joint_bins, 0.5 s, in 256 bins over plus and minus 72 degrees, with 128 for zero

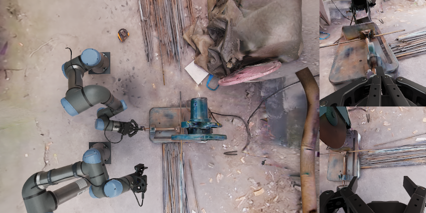R joints -73 -55 -112 -78 82 16, 374 -395 545, 45 -2 -89, -3 -100 1, 87. L joints -153 -131 -126 35 135 -33, 308 -157 189, 87 -15 -48, -17 -98 0, 0. Camera 502 -28 2009, -3 2 -100, 100 -1 -3

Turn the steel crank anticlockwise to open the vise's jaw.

128 128 128 128 128 128 255 134 112 120 156 124 133 0
